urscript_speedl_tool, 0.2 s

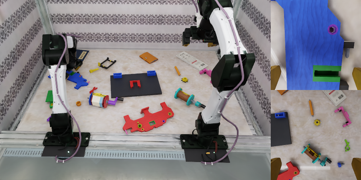R 279 506 833, 1 90 44, 100 0 -2, 93. L -385 803 989, -23 96 14, 46 -2 89, 93. Camera 820, 0 69 73, 100 0 0

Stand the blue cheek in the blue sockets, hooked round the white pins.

speedl(in_tool([0.000, 0.000, 0.000, 0.00, 0.00, 0.00]), a=5) # right
rq_move(0) # right
speedl(in_tool([0.002, -0.001, 0.001, -0.02, 0.01, -0.01]), a=5) # left
rq_move(0) # left
